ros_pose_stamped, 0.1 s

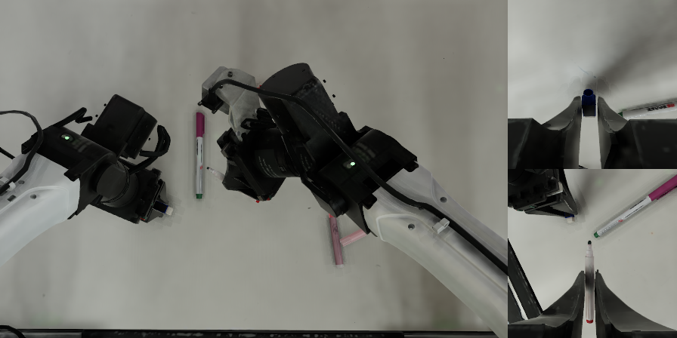R 268 21 120, 10 74 -66, 78 -47 -41, 8. L 239 141 25, -2 0 -100, 93 -38 -2, 12. Camera 163 -14 736, 18 0 -98, 1 -100 0
right_pose: {position: {x: 0.2685, y: 0.0208, z: 0.1198}, orientation: {x: -0.829, y: -0.380, z: -0.219, w: 0.346}}
right_gripper: {position: 0.0079}
left_pose: {position: {x: 0.2387, y: 0.1412, z: 0.0252}, orientation: {x: -0.829, y: -0.559, z: 0.008, w: 0.006}}
left_gripper: {position: 0.0124}

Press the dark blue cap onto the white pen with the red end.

right_pose: {position: {x: 0.2684, y: 0.0208, z: 0.1199}, orientation: {x: -0.829, y: -0.380, z: -0.219, w: 0.347}}
right_gripper: {position: 0.0000}
left_pose: {position: {x: 0.2392, y: 0.1428, z: 0.0518}, orientation: {x: -0.867, y: -0.498, z: -0.019, w: -0.018}}
left_gripper: {position: 0.0000}
